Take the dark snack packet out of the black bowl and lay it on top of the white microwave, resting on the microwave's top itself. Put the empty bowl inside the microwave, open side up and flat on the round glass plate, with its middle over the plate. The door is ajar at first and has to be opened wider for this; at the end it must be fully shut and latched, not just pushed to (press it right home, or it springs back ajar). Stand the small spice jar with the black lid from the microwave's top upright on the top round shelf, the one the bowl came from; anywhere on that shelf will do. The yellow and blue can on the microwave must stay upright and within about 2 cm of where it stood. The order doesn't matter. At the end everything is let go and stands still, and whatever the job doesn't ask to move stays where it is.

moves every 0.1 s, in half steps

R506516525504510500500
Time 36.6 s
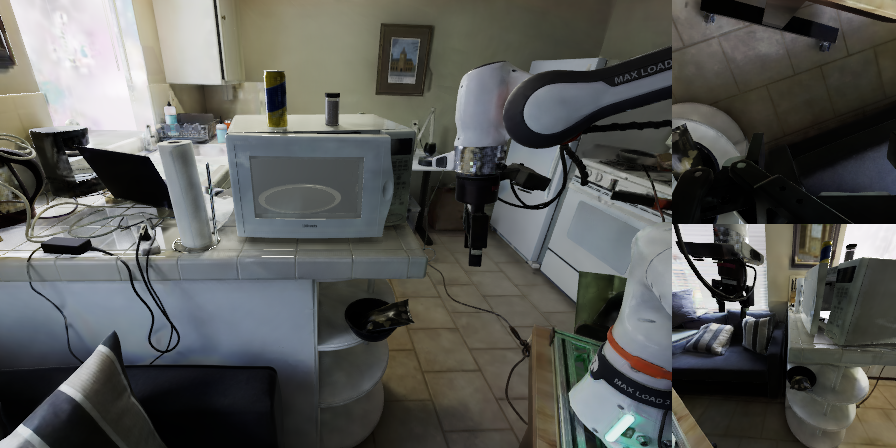C524 R570582391508599485472488405087e669490347

R512532549510518499500
R518546572514526499500
R523556586516532499500
R523560590516534501500
R523558588514532503500
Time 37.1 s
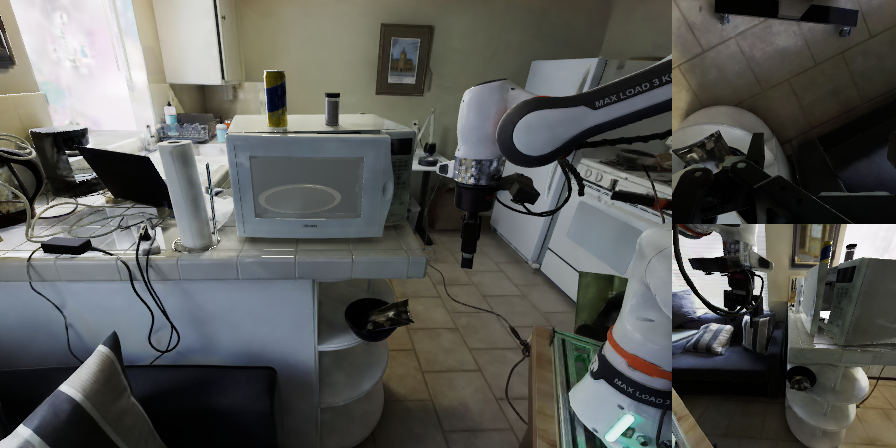C524 R573589402506599491458495409087e667489346

R523558588514532505500
R525556588514532505500
R525556586514532505500
R525556586511532507500
R525558586511532509500
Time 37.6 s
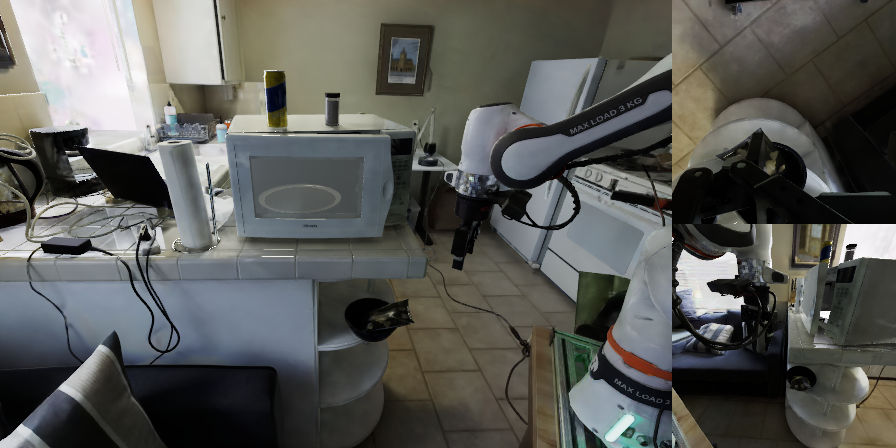C524 R577599417500600498442498419087e662487347

R525558586511530509500
R527560586509530511500
R529560587507530511500
R529558587505528512500
R529560587505528512500
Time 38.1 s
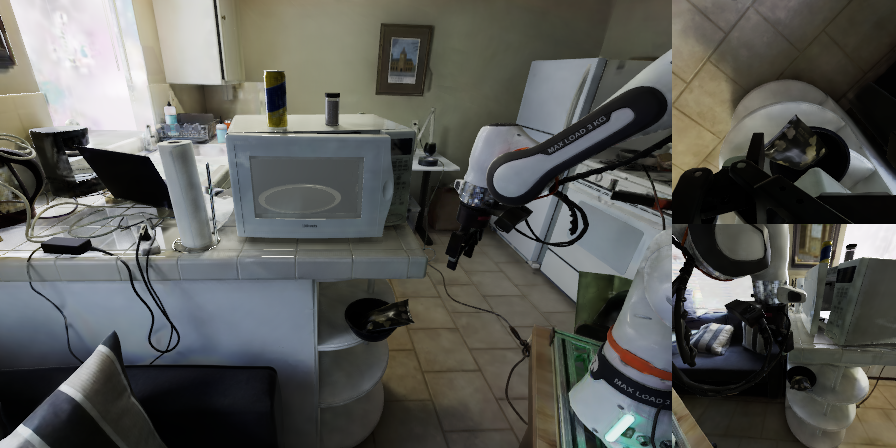C524 R582609431492600502429496430087e655485352

R529560587503526514500
R529560583501524514500
R529562583499522516500
R531562585499520518500
R531560587499520518500
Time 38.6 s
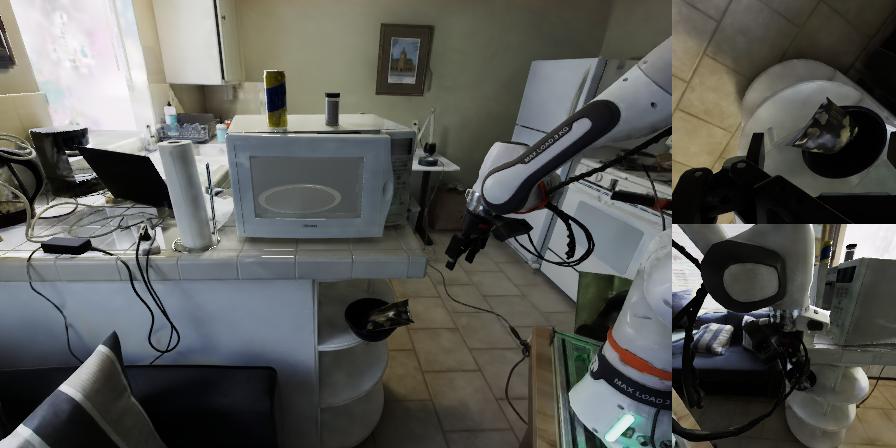C524 R588619444482598504419487442087e648484363

R525564586497518518500
R521566588496518520500
R517568588497516518500
R513576587496518522500
R507582587494520524500
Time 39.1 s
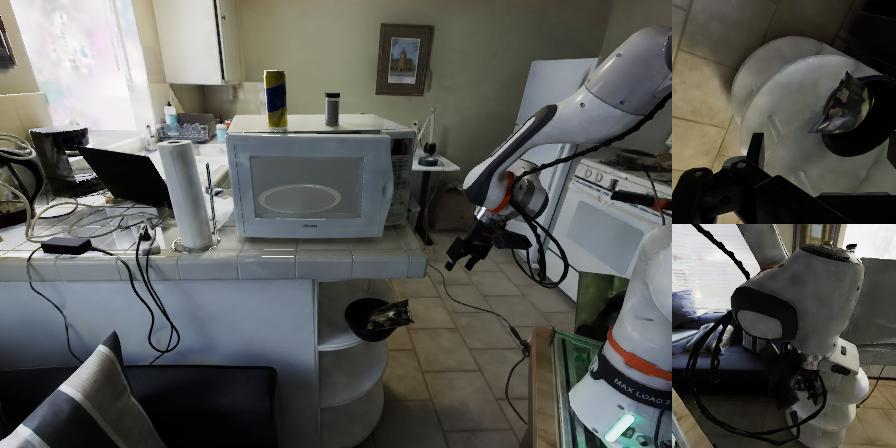C524 R592630456466594503416471455087e635486377

R502572570492516519500
R493576566490516525500
R485580561485518531500
R476584554483520539500
R470590550481522541500
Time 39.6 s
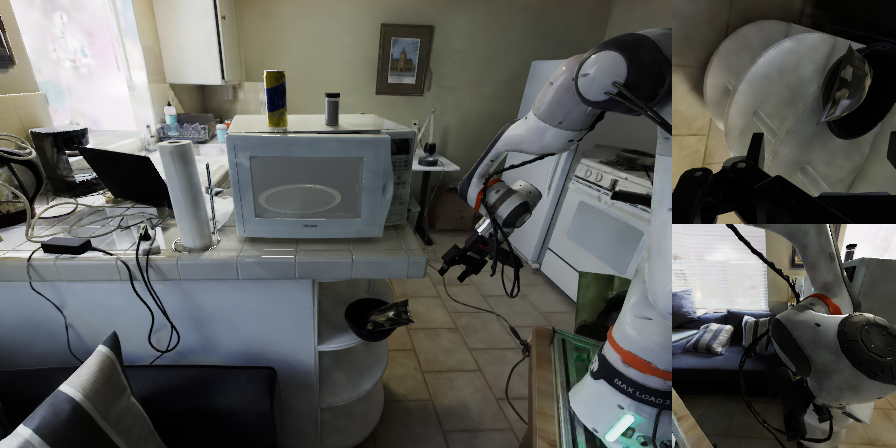C524 R590643463448585500418450470087e619494392

R465588539481520539500
R461582531481516535500
R462570525484514529500
R470546522490508519500
R474534520493508517500
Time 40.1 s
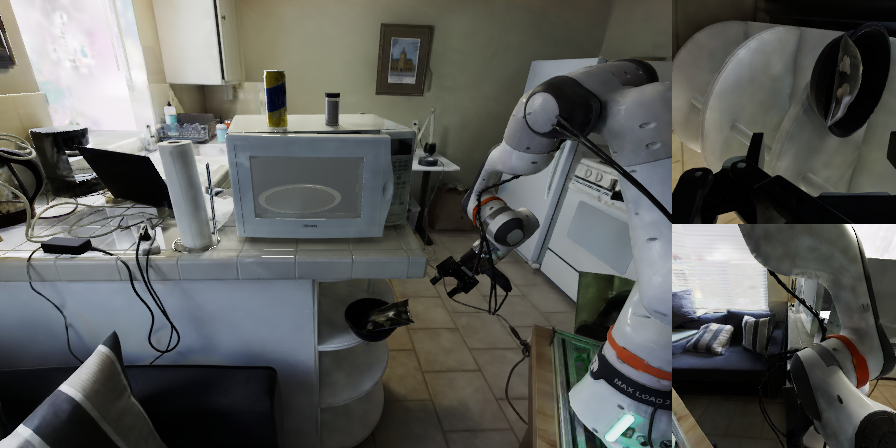C524 R585655465434575497426434484087e612505406

R474524518495506518500
R475520516495506518500
R481520515495506516500
R483520513497506514500
R483520513497506514500
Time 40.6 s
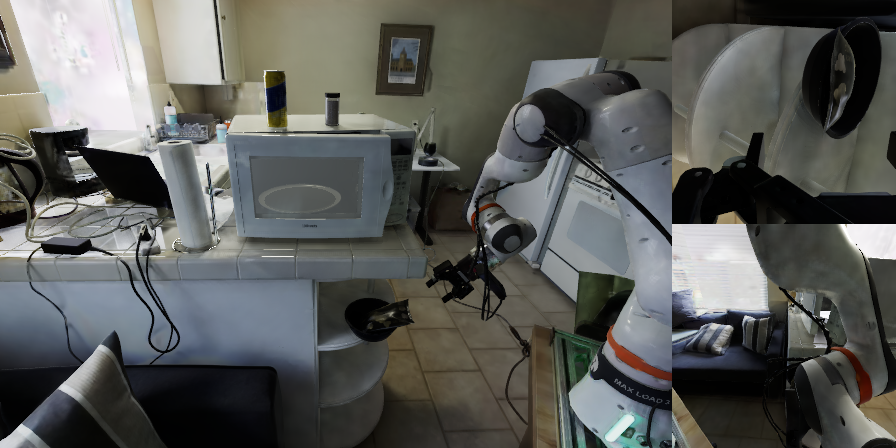C524 R581659466428569496432428490087e611510411

R483518511497506514500
R483518511497504514500
R487512511499504510500
R491508513499502508500
R493504513
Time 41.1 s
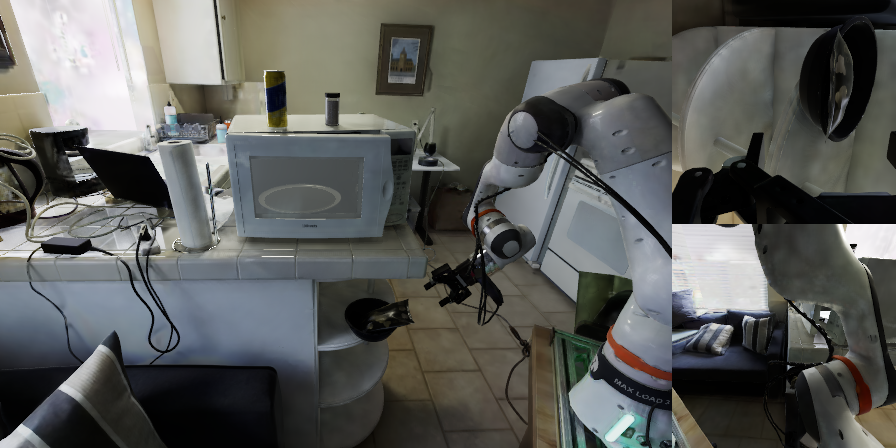C524 R580661465425566495435425493087e611513414

R495500514
R495500514
R495500512
R497500510
R498502506
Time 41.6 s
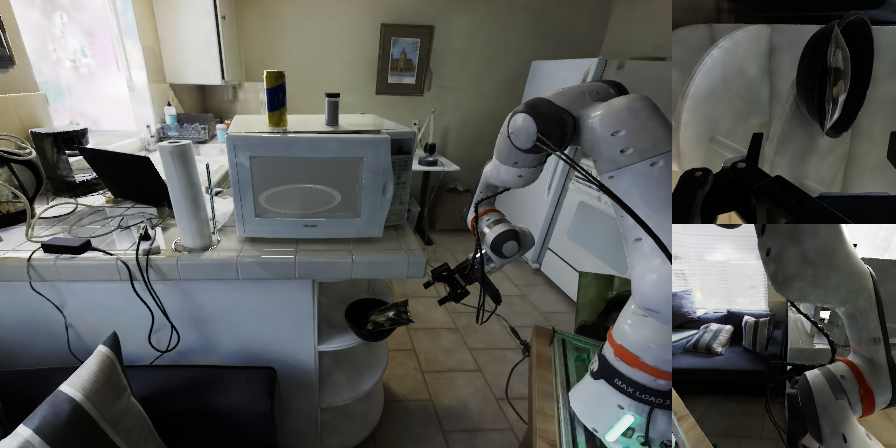C524 R579661466424564496436423493087e611514415

R500502504
hold
hold
hold
hold
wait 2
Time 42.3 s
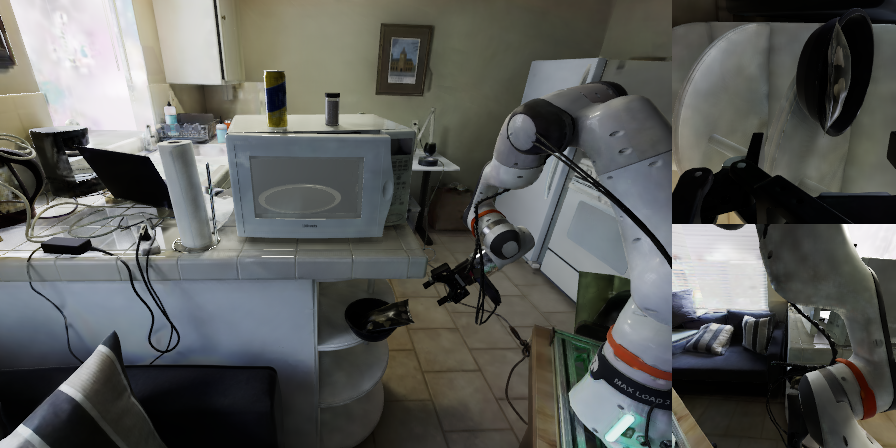C524 R579662467423564496437423493087e611515416

R475510484501506510460
R452522470500512522460
R443530459500512526462
R439542455498512526472
R435544463498510524482
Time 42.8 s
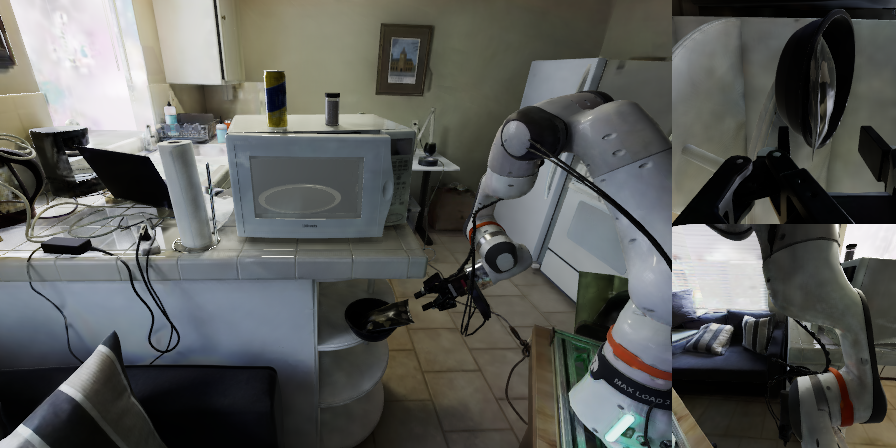C524 R569665463415553502447415497049e610519418

R444536473499508518492
R445534484499506512500
R446530494501504508500
R452526500502504506500
R456526500
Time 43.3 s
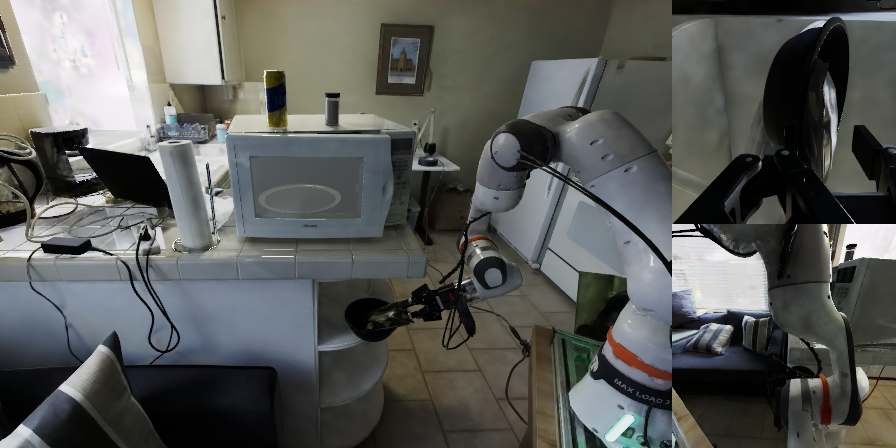C524 R558671459411546506454411499045e607526421

R474520502
R488514501
R498508500500498498460
R500506500500498498460
R500504498500498498460
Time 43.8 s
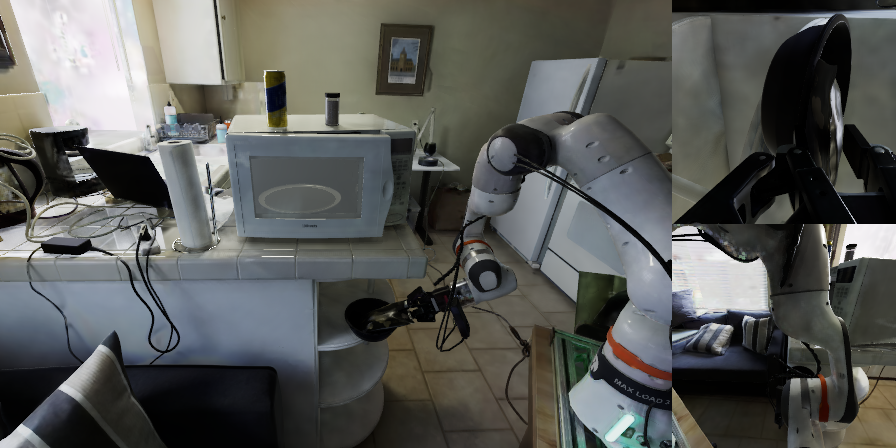C524 R556672460411545506455411498032e606528422

R502504496498498498468
R502504496498498498478
R502504496498500498486
R502504496498498498487
R502504496498500498487
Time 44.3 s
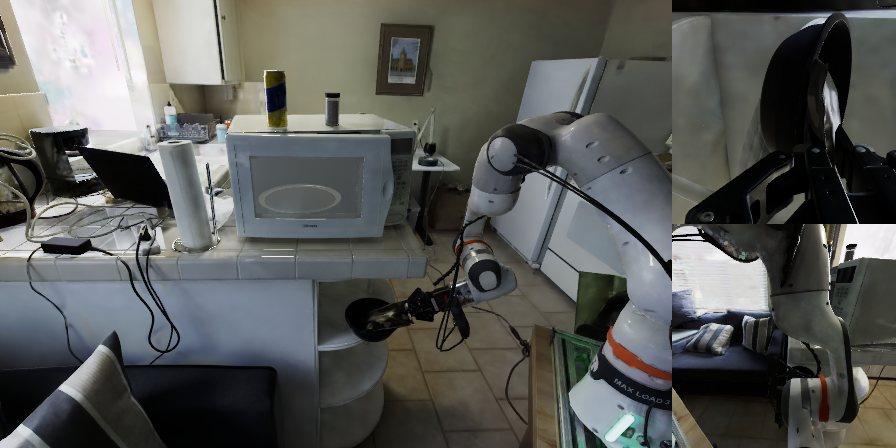C524 R555672460411545506455411498012e606528422

R502504496498500498488
R502504496
R502504496
R502504496
R502504496
R506484496500500504490
R508464497499498510490
R520436496499498516490
R528410496500500522490
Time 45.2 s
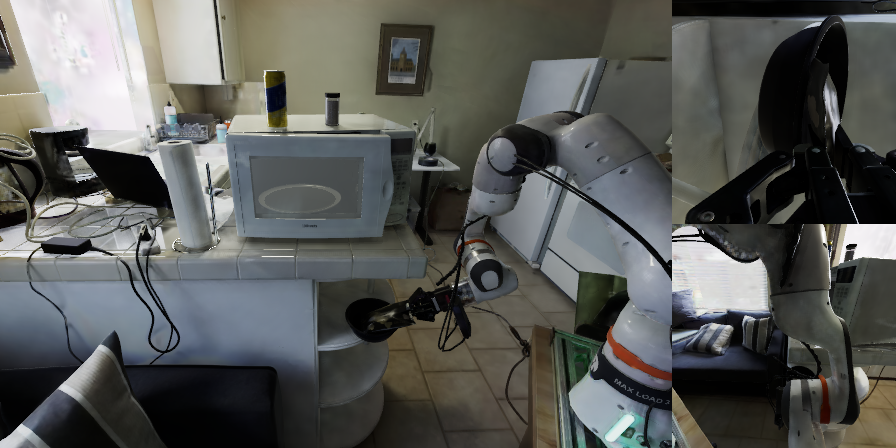C524 R557671459410543504457410498012e606527422

R556384498501502518490
R578364500499504514490
R600354498498504500490
R574374498
R575376494499506492490
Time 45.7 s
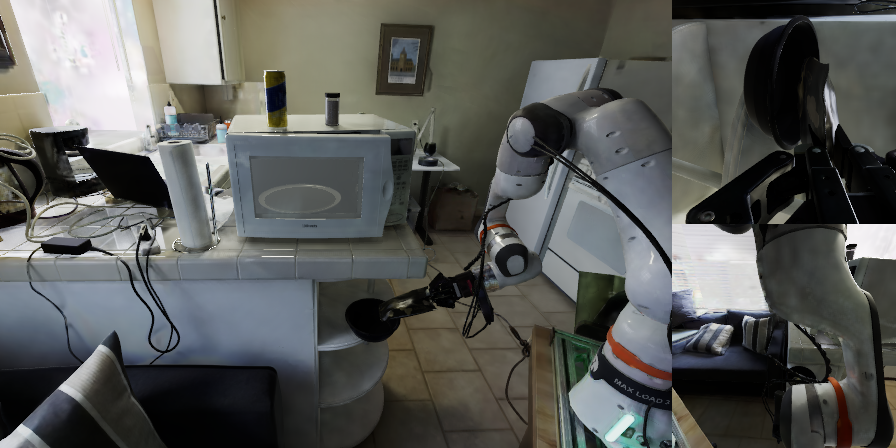C524 R571657460410544504456410500011e614515417

R577374486496506480490
R592366481495506467490
R594348481493508459490
R558368481498508474490
R552362476498510472490
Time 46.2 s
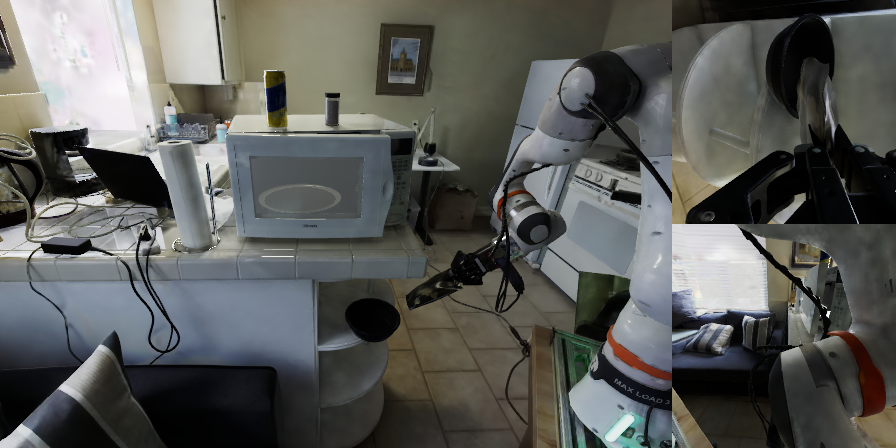C524 R588640461423563504437423505011e626496398

R551360468496510472490
R561348467495510465490
R553324470498512472490
R532356472503512486490
R529354468505514490490
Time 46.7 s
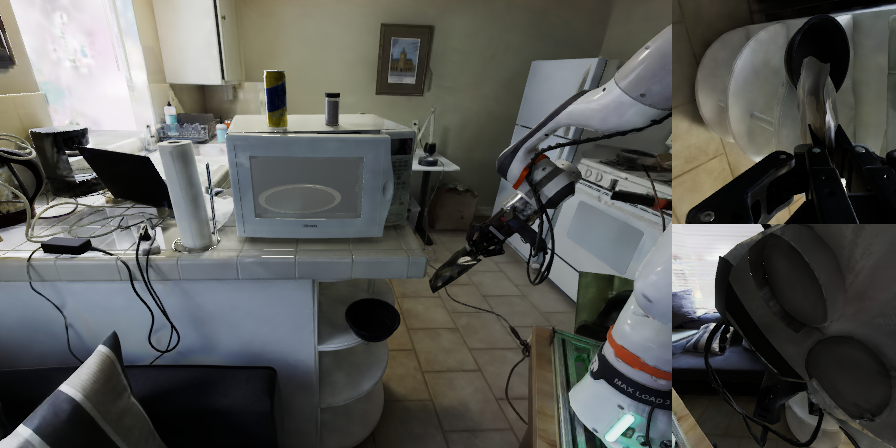C524 R598617459439579504422439512011e644485371

R529356462503512488490
R537344463501514484490
R533328467505516486490
R529320462503516490490
R523322460502514494490
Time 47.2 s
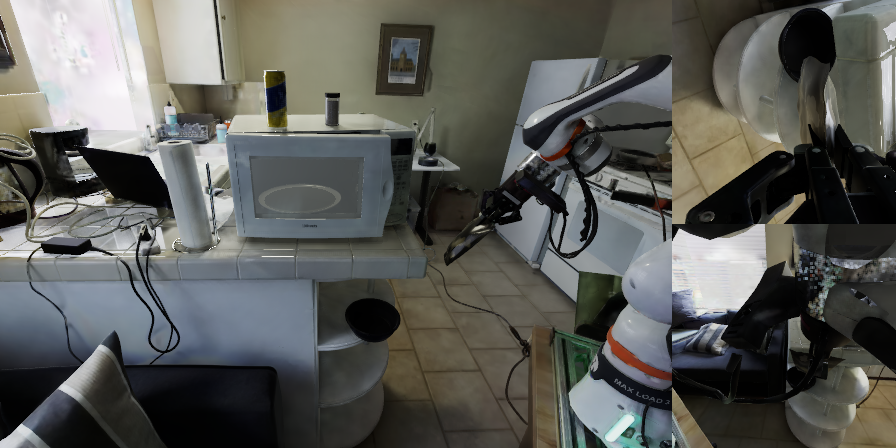C524 R602590457447584510418446519011e656487345

R517326463502514494490
R504328472502514498490
R494332479502514500490
R481338488502514502490
R472342494502514504490
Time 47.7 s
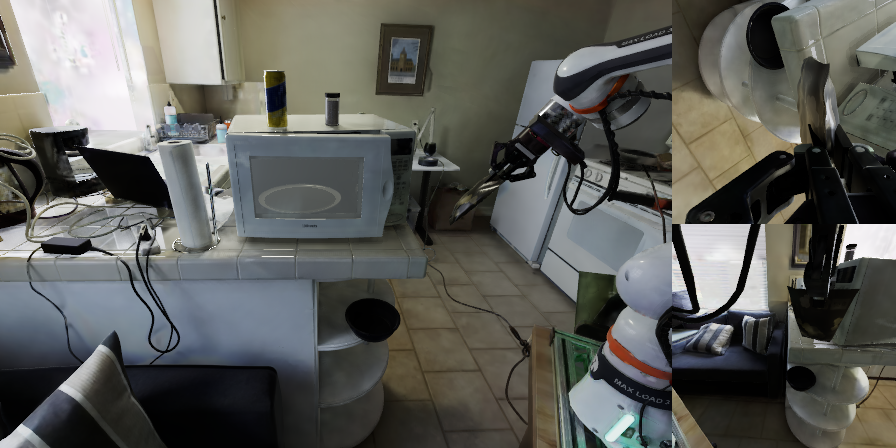C524 R599558455446582517422443525011e659493327

R464348499501514508490
R456350502503514510490
R443352505503514514490
R433352507505512518490
R423352508506512521490
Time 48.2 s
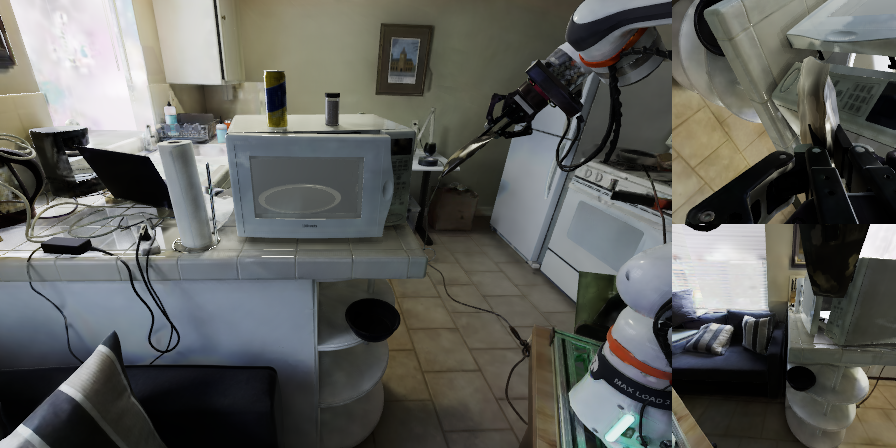C524 R590531458441576527430435530011e659493325

R419354512506512523490
R414358519508512523490
R412360527510512525490
R434404523507508517490
R459446517503504510490
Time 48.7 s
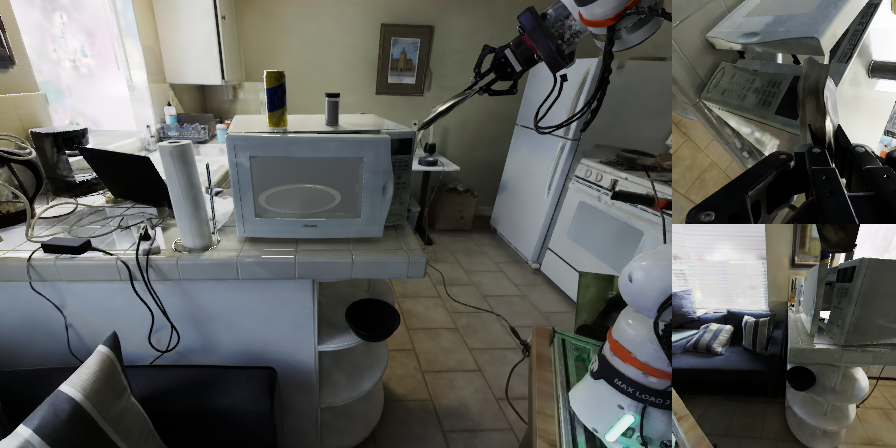C524 R577507461433565536442424531011e658492327

R479478510
R489490507
R494492504
R494490502
R494490500
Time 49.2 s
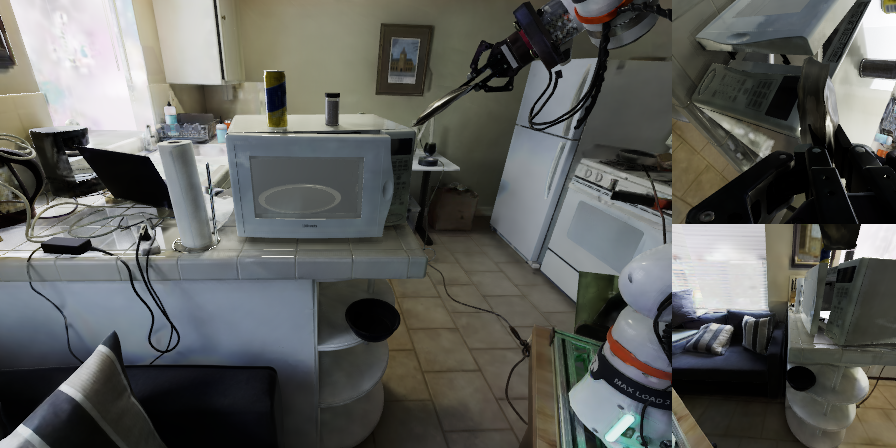C524 R575505462432564536444423531011e657492328

R496494500
hold
R504502500
R506504500
R504504500
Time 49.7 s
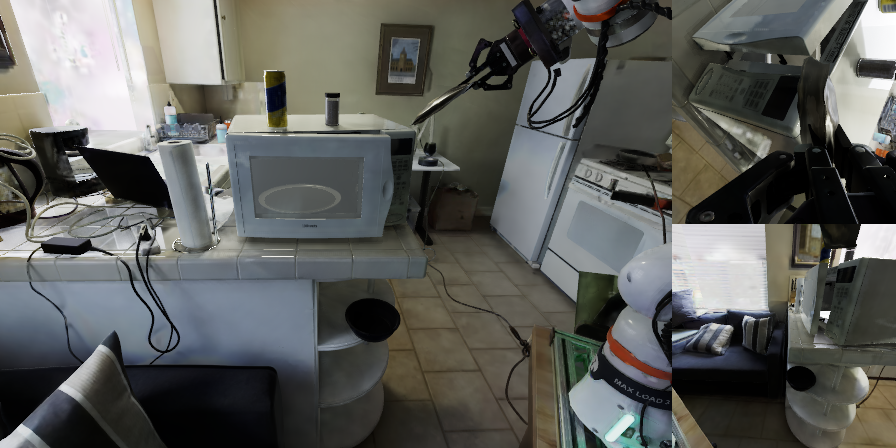C524 R574505462432564537444423531011e656491328

hold
hold
hold
hold
hold
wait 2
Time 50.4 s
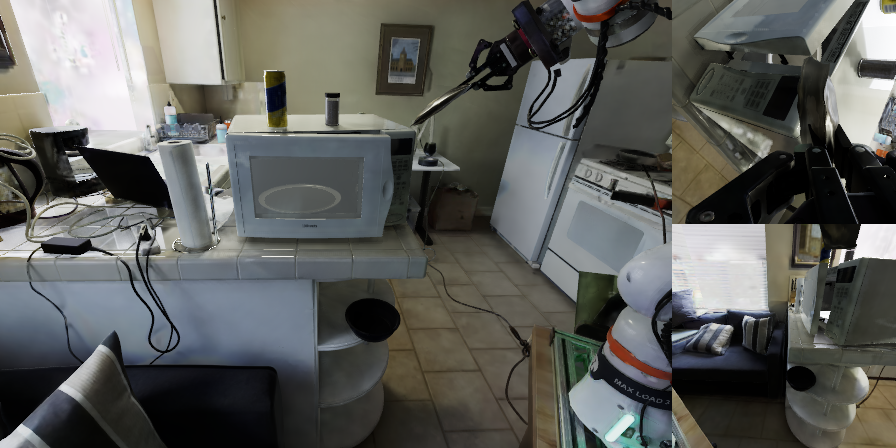C524 R574505462432564536444423531011e656491329

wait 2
R498496528
R493494558502502502490
R491492586504502504490
R485490607504504506490
R483490617504504506490
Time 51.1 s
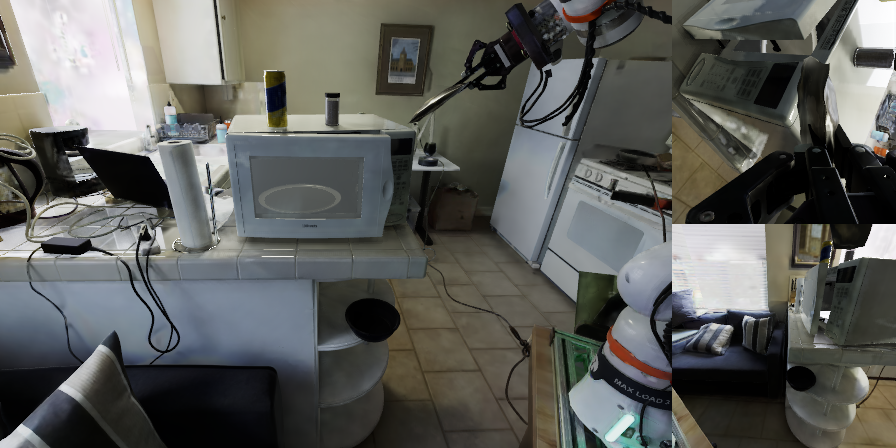C524 R574505471432563537445422531011e654489335

R478488619506504506490
R473486616506504506490
R467486614505502508490
R463484611505502508490
R457484611507502509490
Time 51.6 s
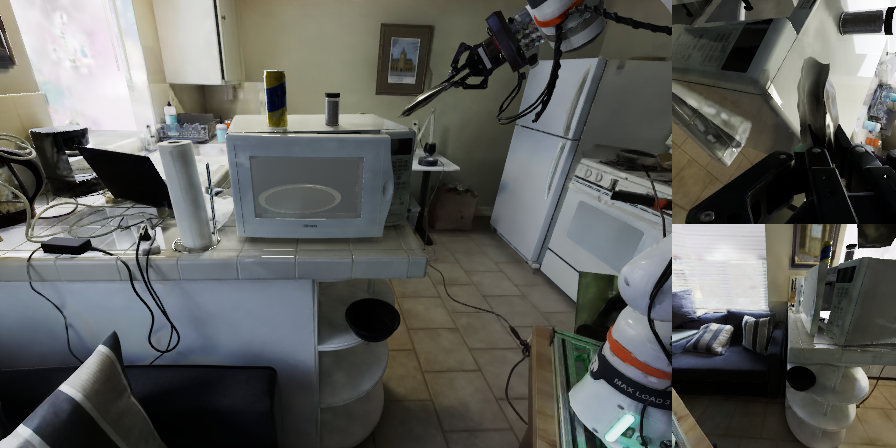C524 R571504489430560539449420531011e648485350

R453486611507502509490
R451486608507502509490
R442488604507502509490
R436490601509502509490
R430492595509502509490
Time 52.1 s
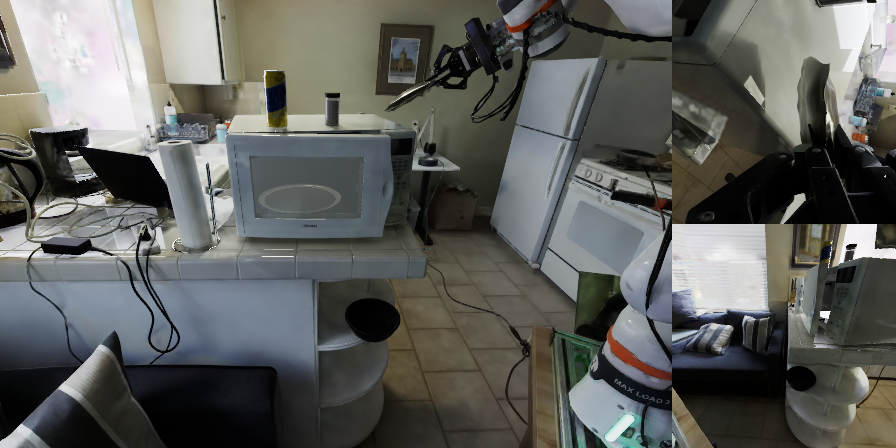C524 R563504506427555541453417528011e641484365

R417496580509500511490
R408500567509500511490
R403502556509500511490
R402512546509500509490
R400520542509500509490
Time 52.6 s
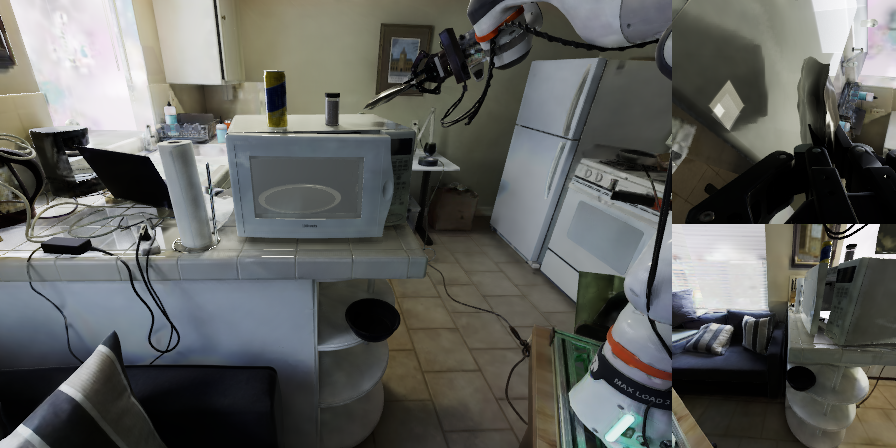C524 R550506515423549541457413525011e635486376

R403528538509500509490
R413536535509502507490
R427540532508502505490
R442536527506502502490
R452528522506502502490
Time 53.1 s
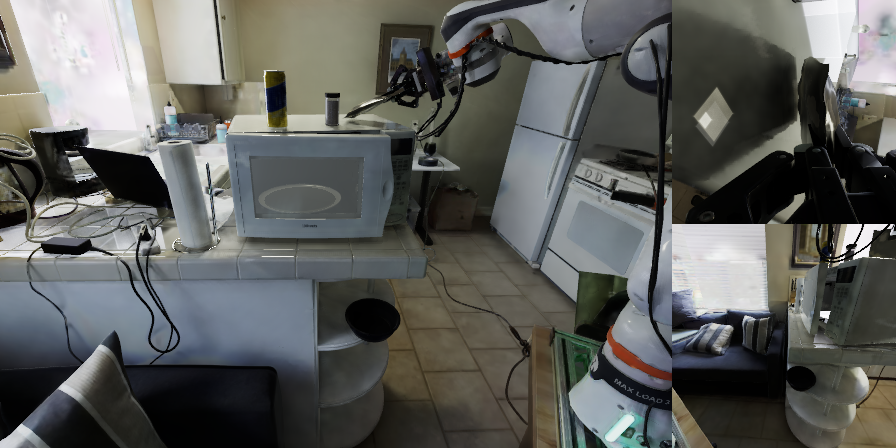C524 R536515520421545541461411522011e628489384

R467512515506504502490
R471518512
R473524510
R473526508
R473530508
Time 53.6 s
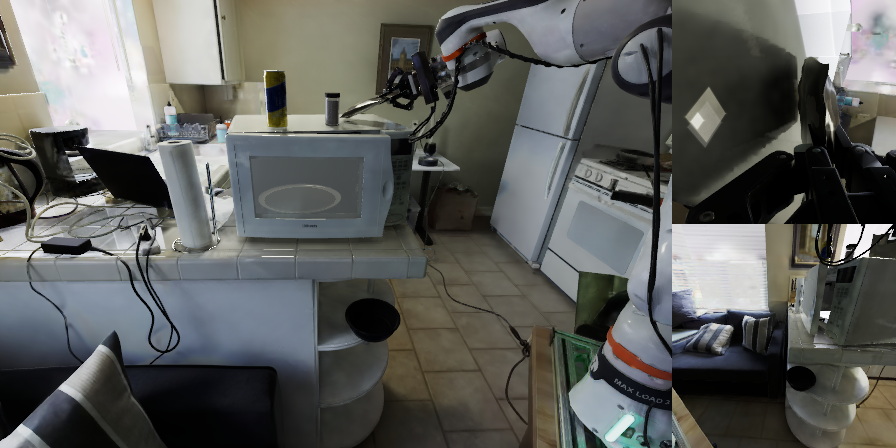C524 R533516522420543542463410521011e627490386

R475534508
R475538506
R475542506
R478542504
R480540504
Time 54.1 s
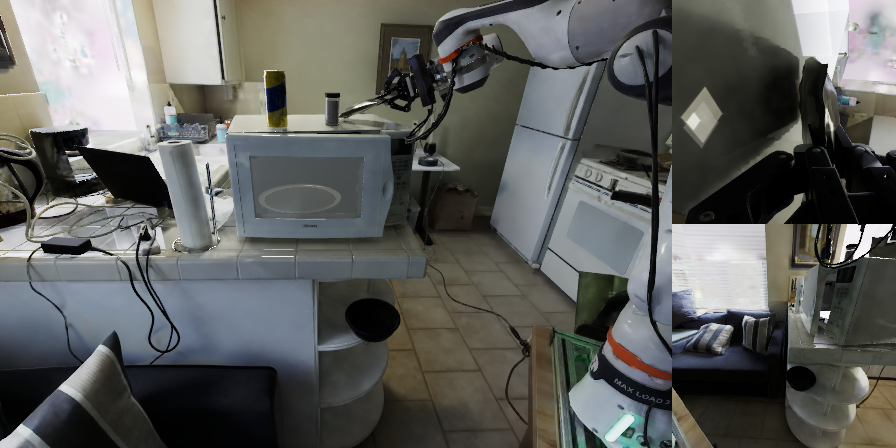C524 R532517523419541542464409520012e626490387

R482538503
R482538503500502494518
R484538501500502494518
R484536501500502494518
R486526499500502496509
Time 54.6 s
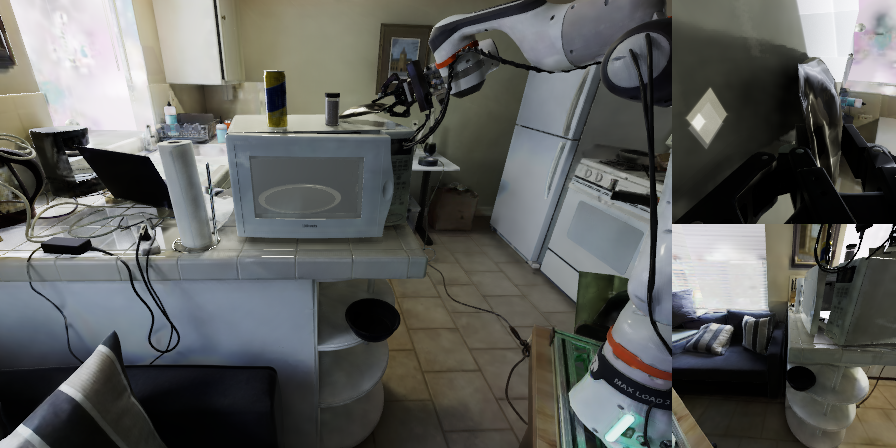C524 R530522524420543542463410521030e625491388

R490506497
R496492496
R502488496
R506490496
R508490497
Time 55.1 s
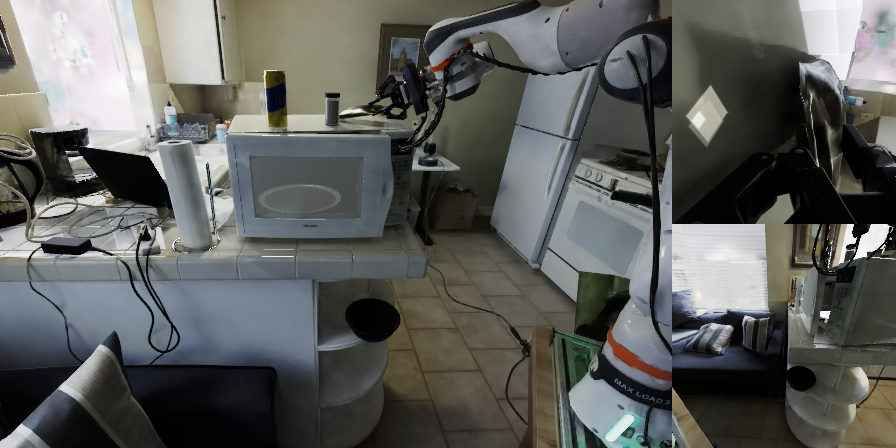C524 R529523524421543543462410521030e624491388

R506492496
R504496496
R502502494
R500504494
R500506496
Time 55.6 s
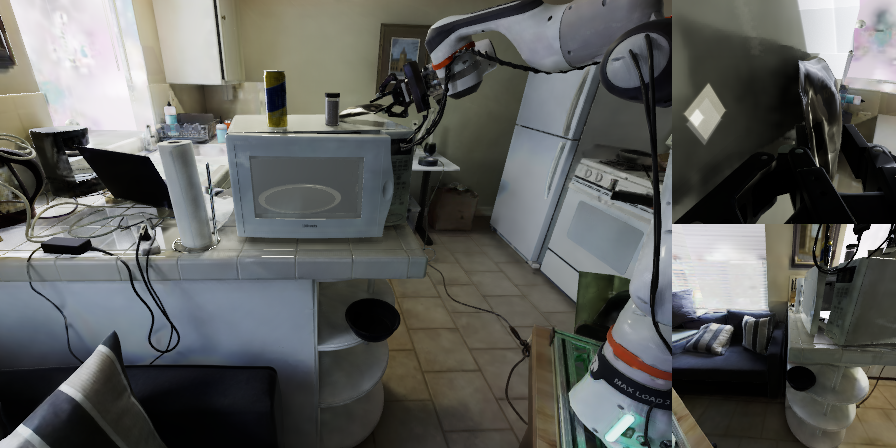C524 R529522524421543543462410520030e624491388

R500506496
R500504496
hold
hold
hold
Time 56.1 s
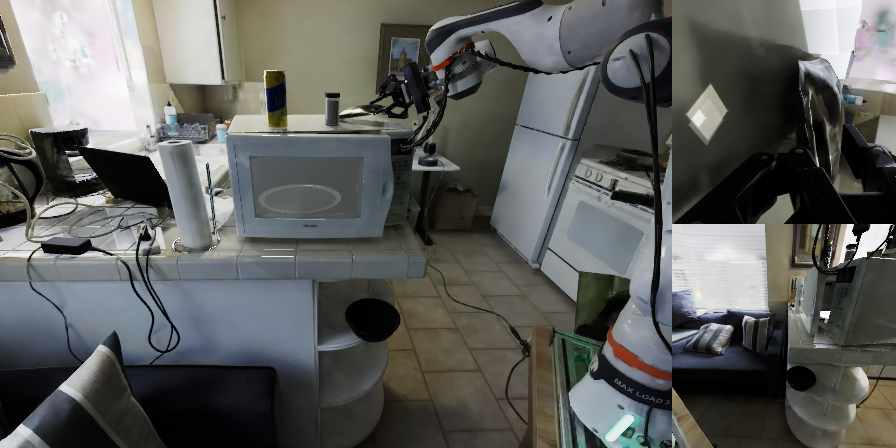C524 R529522523421543543462410521030e624491388

hold
hold
hold
hold
R522498480500498494500
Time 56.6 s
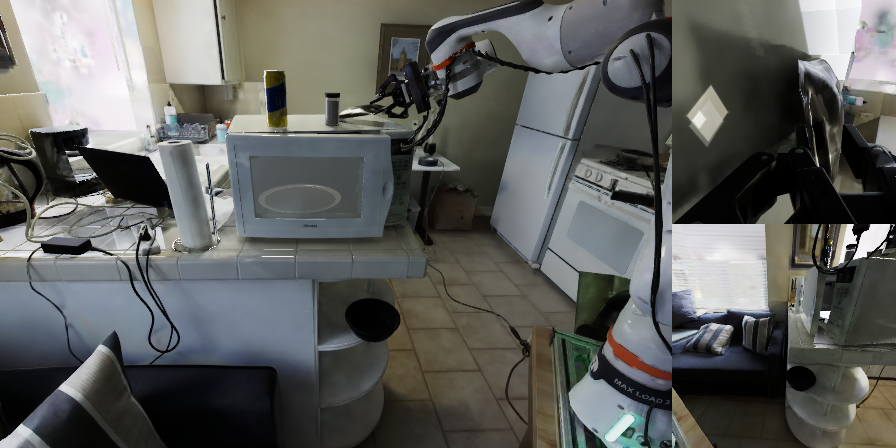C524 R530522523421543543462410521030e625491387

R545496461501496490500
R560492447501496488500
R554488424502492476500
R542486405503488466500
R520490423500490472500
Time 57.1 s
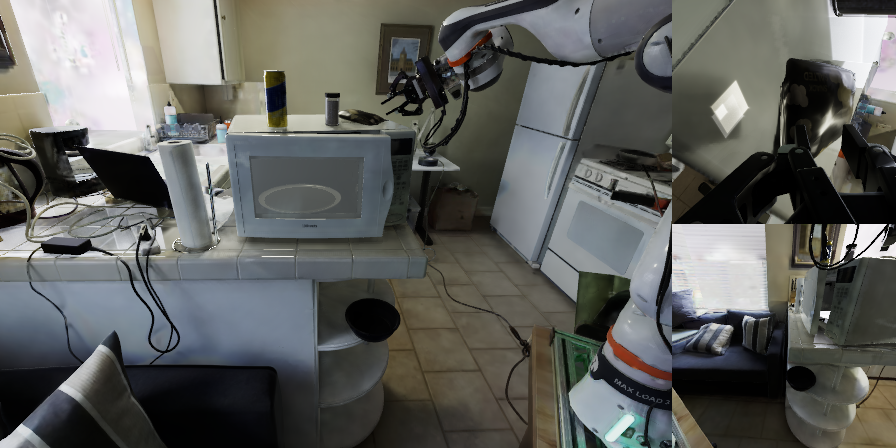C524 R538521513426554540448416518030e630487379

R500490426500486470500
R486496431503484464500
R475500432503482458470
R463496431506480454470
R457494436506480454473
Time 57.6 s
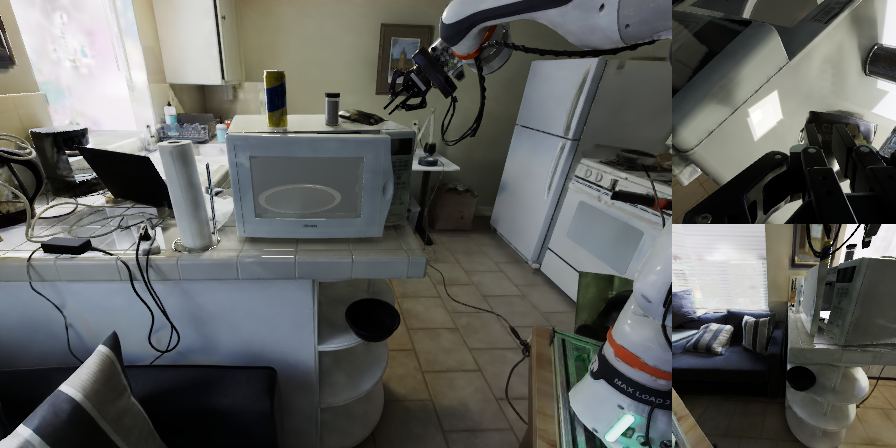C524 R537521500437570533429431512016e634485373

R454492442506480454483
R454498450506482454493
R451502456506482452500
R447512464504484452500
R440520469502484452500
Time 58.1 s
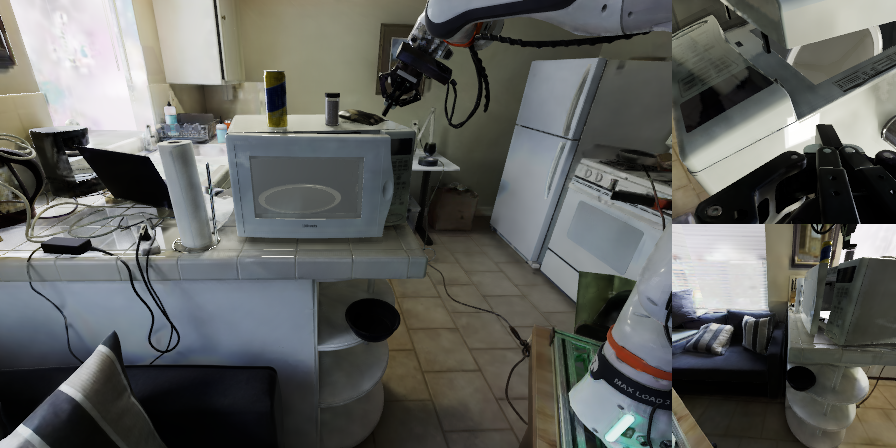C524 R533523485462588529408460500000e630486373

R435540479498484456500
R433558485493484459500
R440550497494486471500
R447556508494490479500
R453560510495492488500
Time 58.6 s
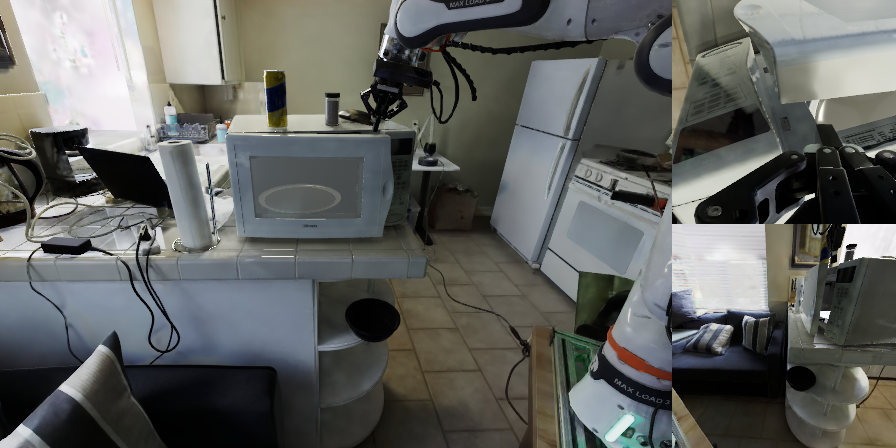C524 R527534480482595524402483495000e622489379

R459560513497492492500
R463558511496494496500
R467538491498494498500
R472520472
R477506442498496500500
